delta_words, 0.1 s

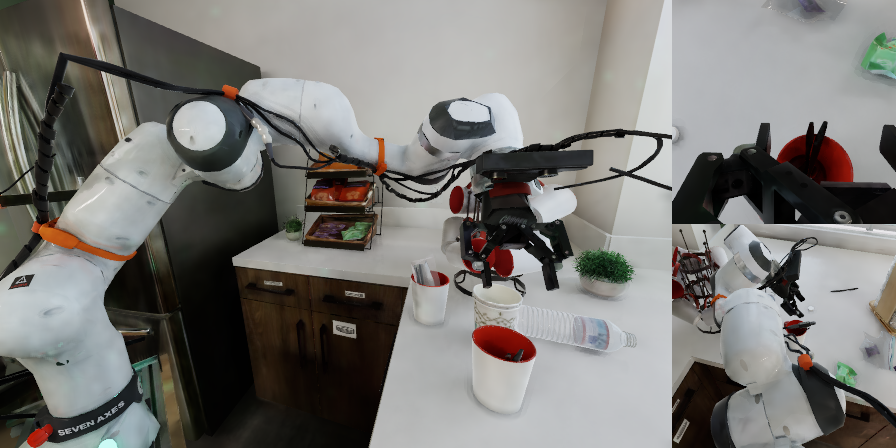R 257 209 359, -11 78 -61, -98 1 19, 81. Camera 426, -1 27 96, 100 5 0

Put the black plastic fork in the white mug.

R left 4 up 2 near 2 tipaway 1 tipleft 1 open 7
